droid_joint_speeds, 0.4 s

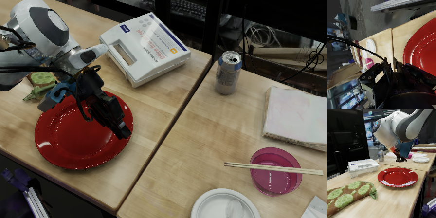R joints 33 -6 14 -142 -37 100 55, 332 135 103, 13 -74 -66, -13 64 -75, 27. Camera 142 -252 719, 39 48 -78, 78 -63 0

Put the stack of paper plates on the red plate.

[-0.16, 0.01, -0.15, 0.01, -0.09, 0.06, -0.07, 0.70]
